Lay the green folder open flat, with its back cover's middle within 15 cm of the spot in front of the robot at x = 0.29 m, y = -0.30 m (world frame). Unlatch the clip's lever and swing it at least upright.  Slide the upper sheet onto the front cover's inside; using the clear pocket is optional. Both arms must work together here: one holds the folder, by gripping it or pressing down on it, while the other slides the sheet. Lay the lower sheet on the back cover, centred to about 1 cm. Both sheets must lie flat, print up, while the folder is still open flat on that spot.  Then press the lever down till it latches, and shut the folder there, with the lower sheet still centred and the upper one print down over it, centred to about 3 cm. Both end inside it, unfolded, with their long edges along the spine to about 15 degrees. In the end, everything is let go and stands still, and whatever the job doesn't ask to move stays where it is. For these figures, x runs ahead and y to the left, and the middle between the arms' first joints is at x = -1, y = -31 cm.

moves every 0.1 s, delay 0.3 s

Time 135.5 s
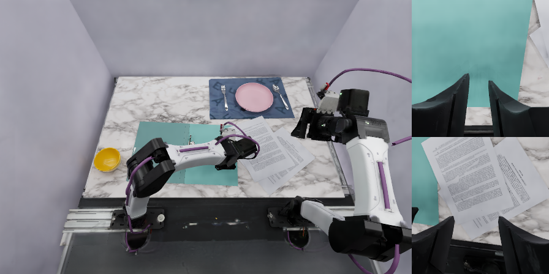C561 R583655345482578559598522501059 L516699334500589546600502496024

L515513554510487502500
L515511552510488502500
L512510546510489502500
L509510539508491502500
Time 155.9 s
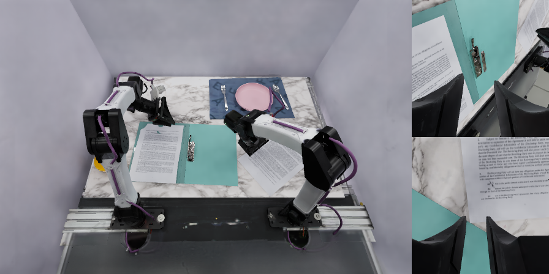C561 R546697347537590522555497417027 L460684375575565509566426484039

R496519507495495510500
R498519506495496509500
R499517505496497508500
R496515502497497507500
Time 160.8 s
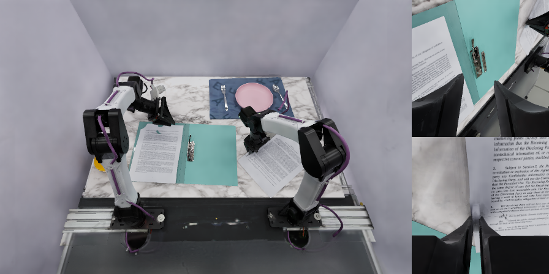C561 R549709351520597511559496419008 L460684375575565509566427484039

R500480508505501500492
R501487506504501499492
R503496502
R504502500
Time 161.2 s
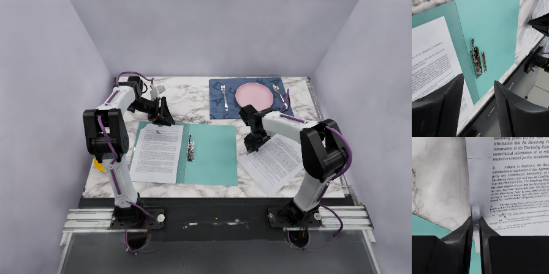C561 R549706352519597512559498419008 L460684375575565509566427484039

R504503500
R502503501
R501503500
R501503500
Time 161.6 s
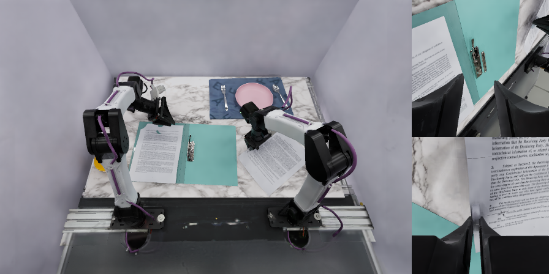C561 R549703353519597515559500419008 L460684375575565509566427484039

R500503500
R500503500
R500503499
R500503499
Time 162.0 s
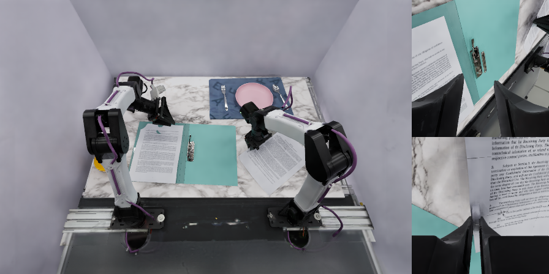C561 R549703353521597515558500419008 L460684375575565509566427484039

R500503499
R500503499
R500503499
R492497490499494500492
R484490482499489500492
R476484475499484500492
R472478471500481500492
R467477474500476501492
R461478478499472502492
R453482483499468502492
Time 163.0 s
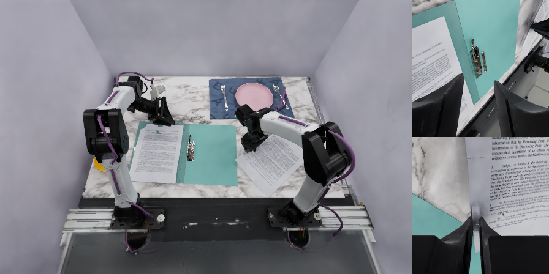C561 R544702350520597516565499424008 L460684375575565509566427484039

R446484488498466503492
R448490486497465503492
R453496482495464502492
R464499478495464501492
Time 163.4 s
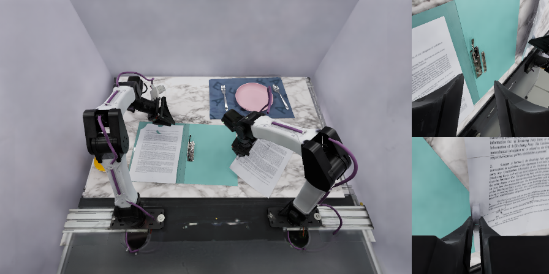C561 R532697343515597521583500444008 L460684375575565509566427484039

R469498477497463502492
R467501481497471502492
R462504486498478503492
R453509494498486503492
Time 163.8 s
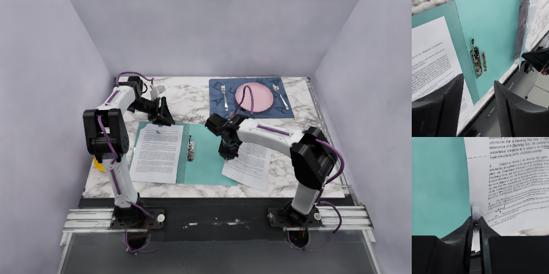C561 R519697338509597522596498473008 L460684375575565509566427484039

R447512499499492504492
R444512501499495504492
R444512501499497504492
R448510499499499504492
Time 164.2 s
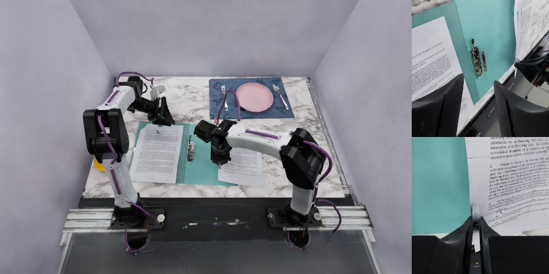C561 R510699334506597522600495494008 L460684375575565509566427484039

R454508498499500503492
R463504496498501503492
R468501497
R476499496
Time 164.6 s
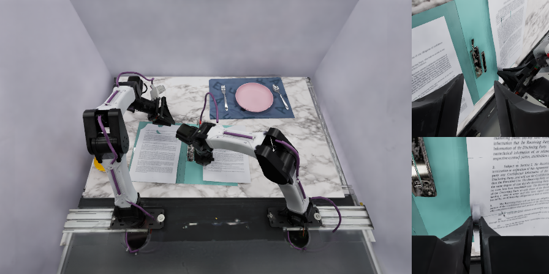C561 R494705336503597523600497498008 L460684375575565509566427484039

R480498496
R484499494
R486498494
R489498494
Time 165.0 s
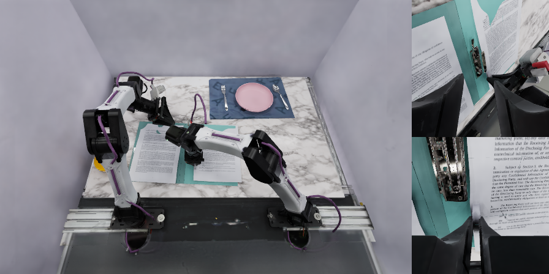C561 R485707336502597523600499497008 L460684375575565509566427484039

R492497494
R494497494
R495496495
R494496495
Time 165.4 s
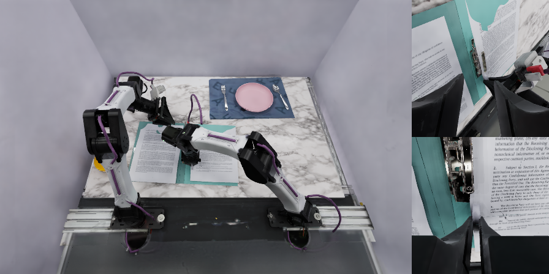C561 R482708336503597522600498497008 L460684375575565509566427484039

R494496495
R494497496
R495498496
R497499498
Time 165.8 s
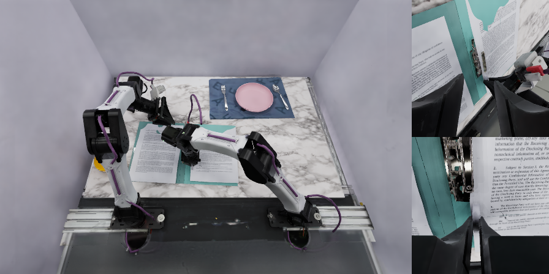C561 R482707336503597522600498496008 L460684375575565509566427484039

R499501499
hold
hold
hold
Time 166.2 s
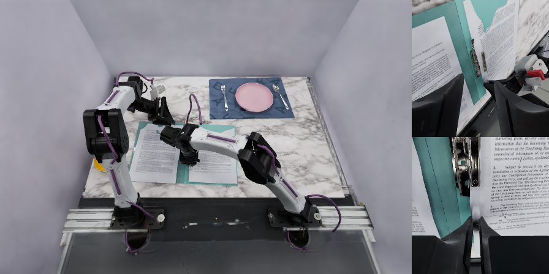C561 R480706335501598521600499497008 L460684375575565509566427484039

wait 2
R501500501501500500526
R501500500501500500526
R501500500501500500523
hold
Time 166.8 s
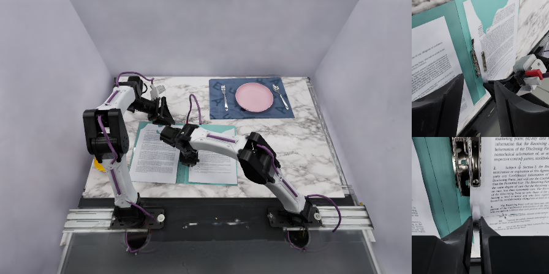C561 R480707335501598521600499497009 L460684375575565509566427484039

hold
hold
hold
R500491501
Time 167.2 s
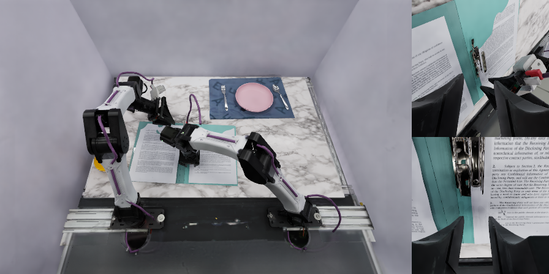C561 R480707335501598521600499497033 L460684375575565509566427484039

R499481501
R499476500505504501500
R497471499508507502500
R497472496516514503500
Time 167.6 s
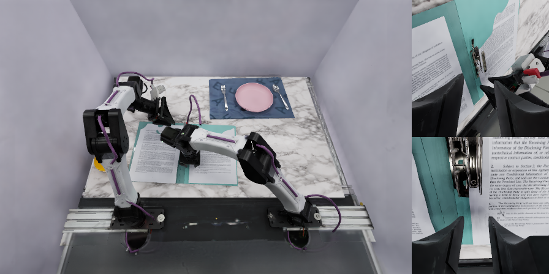C561 R481708334502598520600499497033 L460684375575565509566427484039

R497470495522519504500
R498470494526524505500
R495472498529526507500
R496475502530528508500
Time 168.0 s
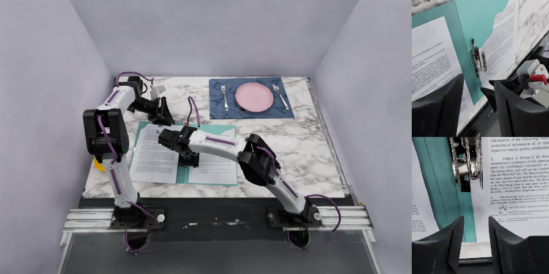C561 R480706332504596526600498490033 L460684375575565509566427484039

R499477504531529507500
R501479508524523506500
R503480511517516504500
R506484513510509502500
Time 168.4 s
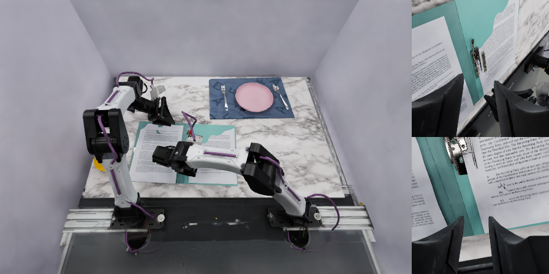C561 R478702327509588546595506471033 L460684375575565509566427484039

R505486513507505501500
R504487511505503500500
R504488510504502500500
R504489509503502500500
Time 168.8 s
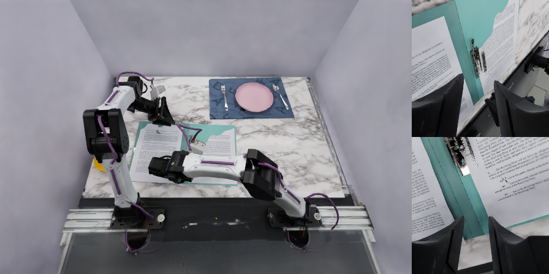C561 R477700327512581557590515460033 L460684375575565509566427484039

R502490507
R500491505
R499492502
R499495500
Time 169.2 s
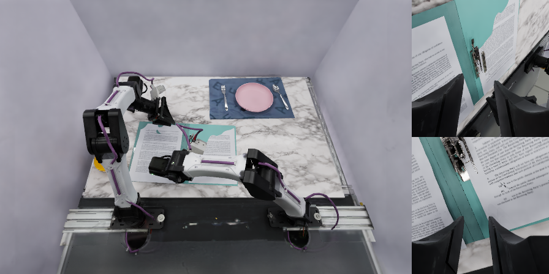C561 R478699328514580559590516458033 L460684375575565509566427484039

R499497499
R499498499
hold
hold
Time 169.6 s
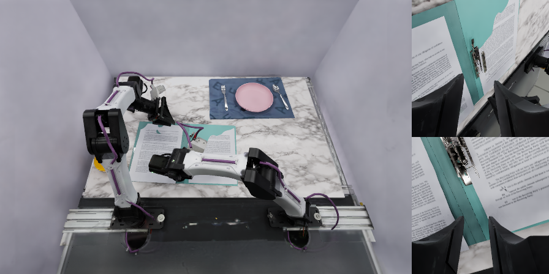C561 R478697330514579560589516458033 L460684375575565509566427484039

hold
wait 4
R500501499499500500466 L521511497493500494500
R500501499500500500466 L542522494485501488500
R500503500500500500479 L554533493481501485500
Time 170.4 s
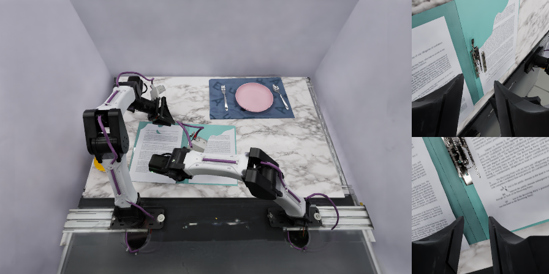C561 R478697330513579560589517458033 L460684375575565509566427484039

R500506501 L556543490478502483500
R500508502 L538544492482500486500
R500511503 L521540495488498489500
R501513503 L509531498493497492500
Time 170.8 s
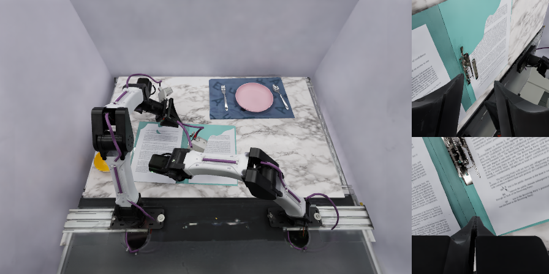C561 R478697330513579560589517458000 L470688375579561502561421489039

R503516504 L505526498496498494500
R504522505 L504522498497499495500
R504527506 L503522496496499496500
R503530506 L503523493495499496500
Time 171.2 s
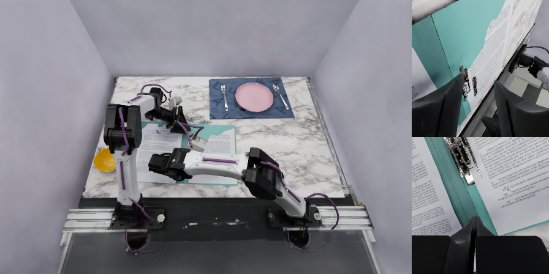C561 R478697330512579560589518458000 L477698374583555497555417497039

R502533505499499497500 L502524492494499496500
R503534503499499497500 L502520491494500497500
R503535501498499496500 L502516492495500497500
R505538500498499496500 L502512491495500497500
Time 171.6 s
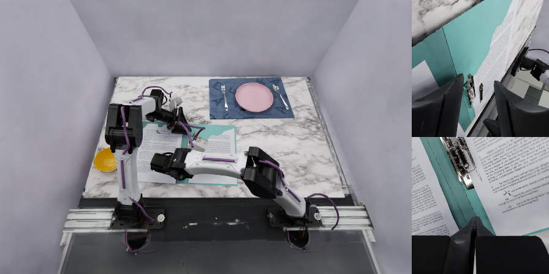C561 R478700332512579560588519457000 L478702375584554498554416496039

R505539499498499495500 L502510492495500497500
R506537499498499495500 L502510491495500497500
R505532499498499495500 L502510490494500497500
R506529499498499495500 L501509491495500497500
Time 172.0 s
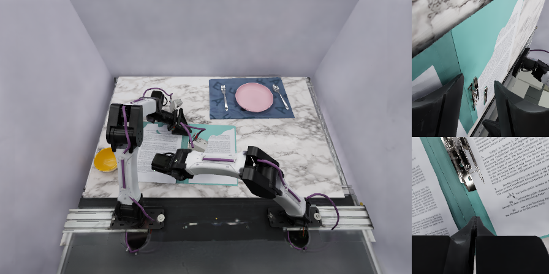C561 R477703332510579561588521458000 L478704375584554498554416496039

R506527498498499494500 L501507494496500498500
R508527498498499494500 L500507496
R508527498498499494500 L498506498
R508525498498499494500 L498506499
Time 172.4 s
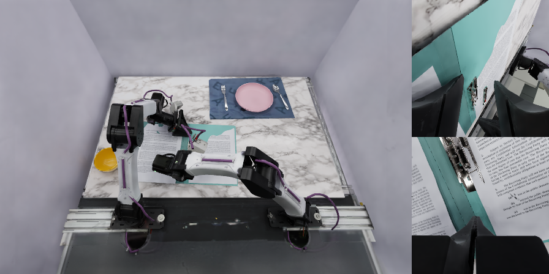C561 R477704333510579561588522458000 L478705373586551496551414499039

R505516499498500496500 L498506499
R502509500 L498506499
R502508500 L498506499
R502508500 L498506499
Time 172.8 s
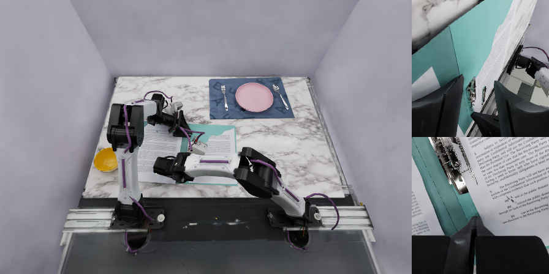C561 R478709332512579561589518458000 L479705373587549496550413500039

R502508500 L498506499
R502509500 L498505499
R502508500 L498505499
R502508500 L498505499
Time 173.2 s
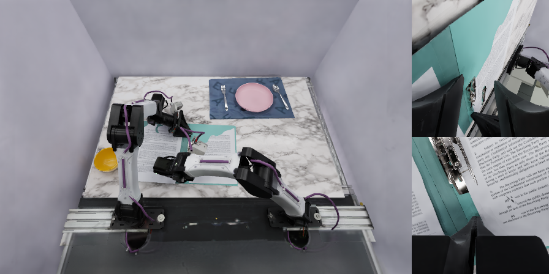C561 R478709332512579561589518458000 L479705373587550496550413500039

R502508500 L498504499
R502508500 L498504499
R502508500 L498504499
R502508500 L498504499
R502508500 L498504499
R502508500 L498504499
R502508500 L499504499
R502508500 L498504499
R502508500 L498504499
R502510500 L500500500499500500500
R502512500 L501495500499500498500
R502512500 L506495500499500496500
R502512500 L512494500499500495500
R502512500 L512494500499500495500
R502512500 L510490501500500492500
R502512500 L509486502501500491500
R502512500 L508485502501500491500
R502512500 L507482503502500491500
R502512500 L506479503502500490500
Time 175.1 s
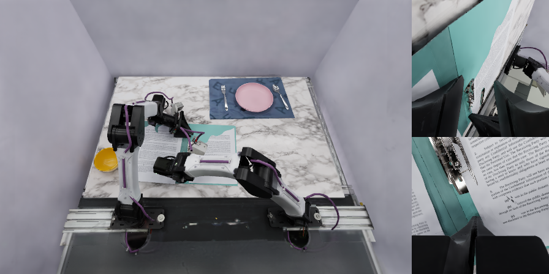C561 R478709332512579561589518458000 L480705372588548496548412502039

R502512500 L506478503502500490500
R502512500 L506475502502500489500
R502512500 L507473502502501488500
R502512500 L507473502502501489500
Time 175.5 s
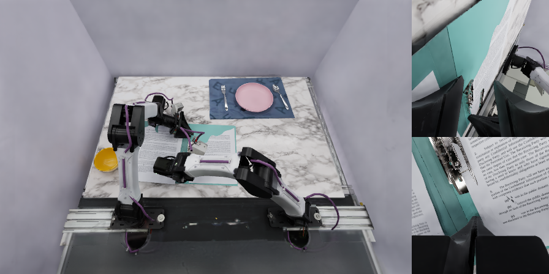C561 R478709332512579561589518458000 L480705372589546496546411502039

R502512500 L507473503502501489500
R502512500 L507473503502501489500
R502512500 L507473503502501489500
R502512500 L507473503502501489500
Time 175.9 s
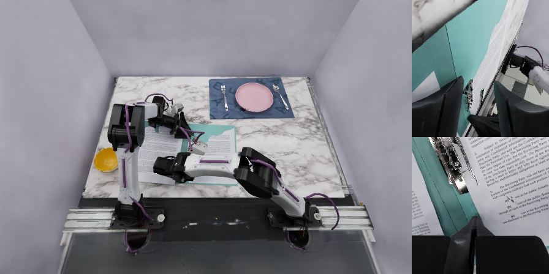C561 R478709332512579561589518458000 L481705372590544496544410503039

R502512500 L507473503502501489500
R502512500 L507473503502501489500
R502512500 L506474503502501490500
R502512500 L506476503502501491500
R502512500 L505478503502500492500
R502512500 L505479503502500493500
R502512500 L504480503502500493500
R502512499 L504481503502500494500
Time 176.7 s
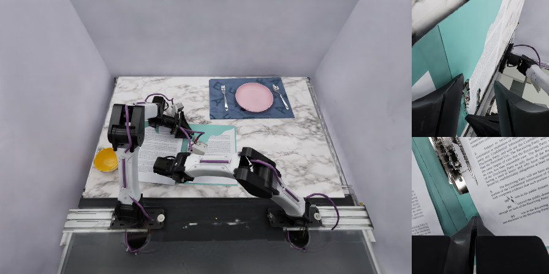C561 R478709332512579561589518459000 L481704372591542495542409503039

R502513499 L502483503502500495500
R502513499 L502486503502500497500
R502513498 L501490503
R501512497 L501494502
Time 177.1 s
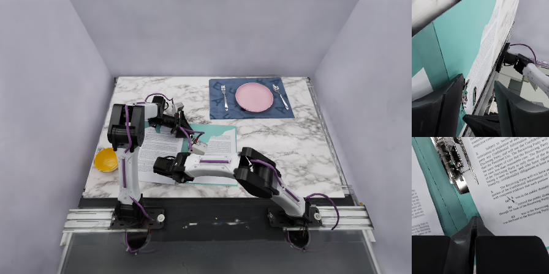C561 R478709333512578561589518459000 L482702372592538495538408503040

R501512497 L500498502
R501512497497500499500
R501512497497500499500 L500502502
R501513496497500499500 L500502501
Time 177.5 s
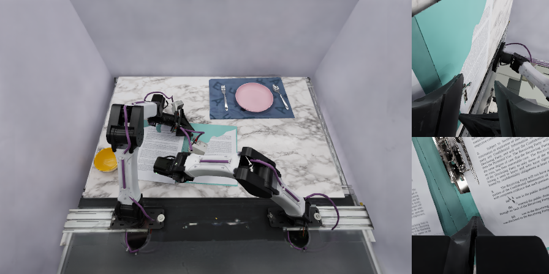C561 R478709333513578562589518459000 L482699372593536496536407502040

R501512496497500499500 L500502501
R501512497497500499500 L499502502
R501512497497500499500 L499502502
R501512496497500499500 L500502501
R501513495497500499500 L500502501
R501512495496500499500 L500503500
R502513495496500499500 L499502500
R501513495497500499500 L504501497500500498500
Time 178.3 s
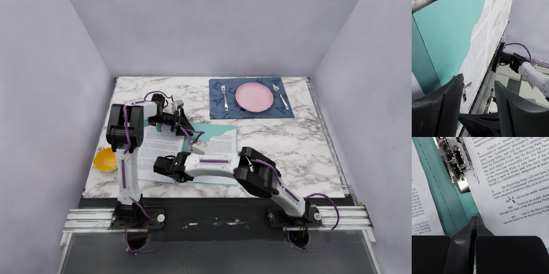C561 R478709334513577562589519459000 L482698372593536496536407501040

R501513495496500499500 L508499494500500496500
R501512495496500499500 L508494488500500495500
R502512494496500499500 L507490481500500494500
R502512494496500499500 L507486474499501494500
R502512494496500499500 L507485469497502495500
R501512494496500499500 L507489465495502495500
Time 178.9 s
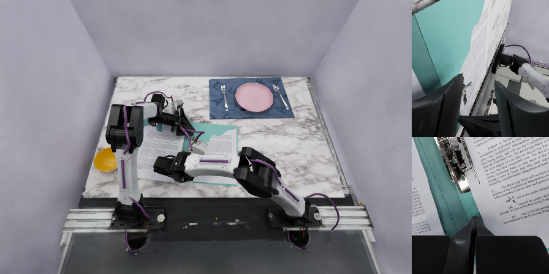C561 R478709334513577562589519459000 L483698373594535498535406500040

R501512494496500499500 L507493461494502496500
R501512494496500499500 L506498458493502497500
R501512494496500499500 L505503456492502499500
R501512494496500499500 L504510456491503500494
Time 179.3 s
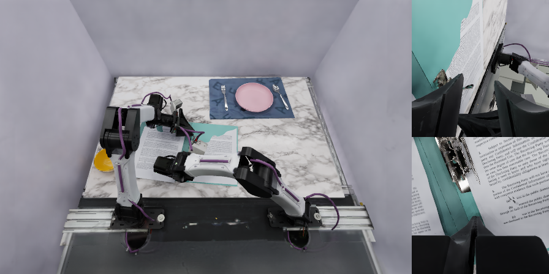C561 R478709334513577562589519459000 L483693368594533501533406495040

R501512494496500499500 L503514456490502502494
R501512494496500499500 L502519457491502503488
R501512494496500499500 L501521457491502505491
R501512494496500499500 L500524458492502506488
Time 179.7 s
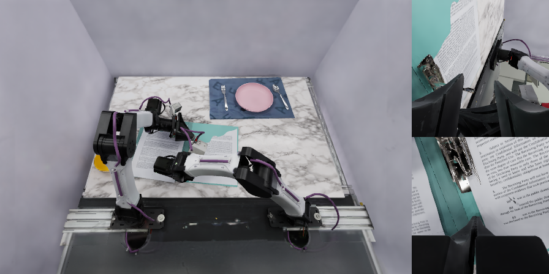C561 R478709334513577562589519459000 L483691361595532501532405493037

R501512494496500499500 L499525459492502507493
R501512494496500499500 L498530462494501508494
R501512494496500499500 L496535467496501510500
R501512494496500499500 L495535474497500510500
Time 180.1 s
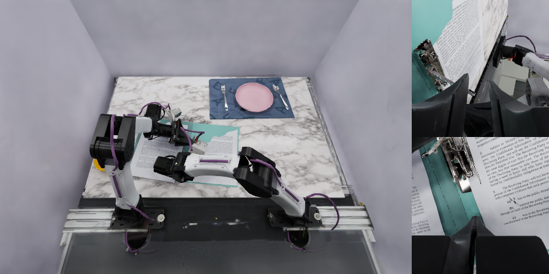C561 R478709334513577562589519459000 L483693354594533501533406493024

R501512494496500499500 L494537480498500511500
R501512494496500499500 L493538485500499512500
R501512494496500499500 L493539487500499513500
R501512494496500499500 L493541488500499513500
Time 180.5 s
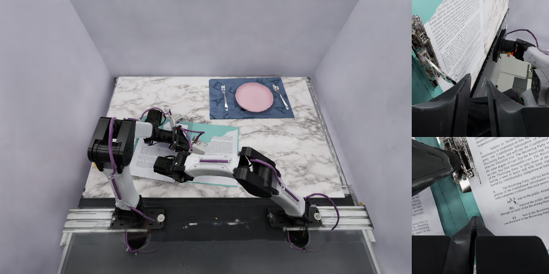C561 R478709334513577562589519459000 L483694348594534499534406494020

R501512494496500499500 L493542489500499513500
R501512494496500499500 L492541490500499513500
R501512494496500499500 L492543490499498513500
R501512494496500499500 L491546490499498514500
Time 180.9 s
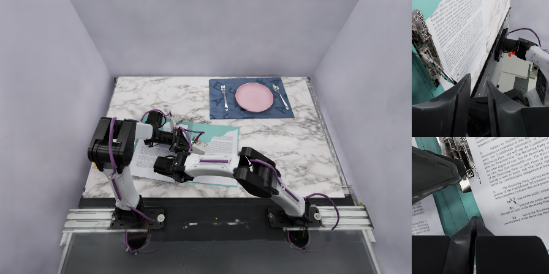C561 R478709334513577562589519459000 L484696347594534499534406494020

R501512494496500499500 L491546490499498514500
R501511494496500499500 L491545490498498514500
R501511494496500499500 L491543490498498513500
R501512494496500499500 L491543490497498513500
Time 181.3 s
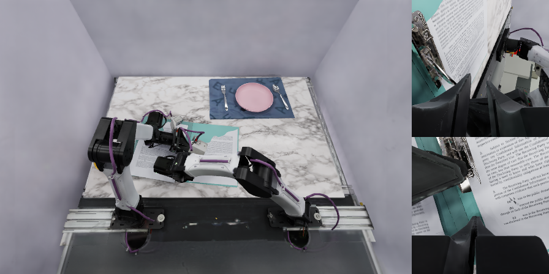C561 R478709334513577562589519459000 L484697347594535499534406492020

R501512494496500499500 L491543489497498513500
R501512494496500499500 L491542489497498513500
R501512494496500499500 L492539491497498512500
R501512494496500499500 L493528496499498510500
